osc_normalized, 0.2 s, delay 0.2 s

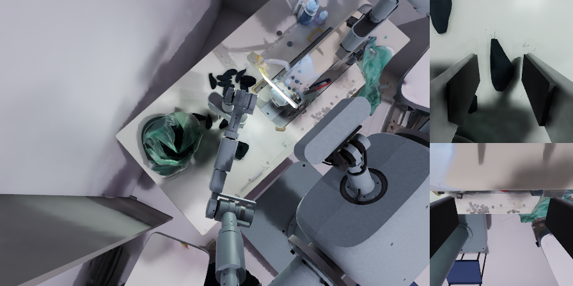R 313 -418 313, 0 -1 -100, -2 -100 1, 88. L 454 -12 33, 0 0 -100, -98 -19 0, 42. Camera 257 237 1312, 12 -12 -99, -69 -73 0

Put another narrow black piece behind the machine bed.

[0.000, 0.000, 0.000, 0.000, 0.000, 0.000, -0.99, -0.013, 0.042, -0.059, -0.001, 0.003, 0.005, 0.04]
